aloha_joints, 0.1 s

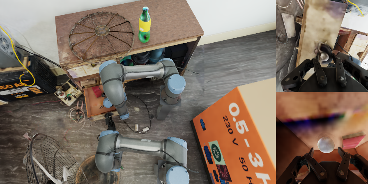R joints -68 -160 -112 -4 49 -81, 543 -390 66, 17 -65 -74, 97 26 -1, 88. L joints -92 -189 -85 79 23 -92, 499 -126 131, 34 -93 -11, 29 0 96, 52. Camera 213 202 1499, 3 -39 -92, -100 -9 0
[-1.610, -3.307, -1.486, 1.372, 0.408, -1.609, 0.60, -1.186, -2.799, -1.953, -0.077, 0.847, -1.420, 1.00]

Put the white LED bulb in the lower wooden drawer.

[-1.610, -3.307, -1.486, 1.372, 0.408, -1.609, 0.41, -1.126, -2.642, -2.048, -0.186, 0.855, -1.345, 1.00]
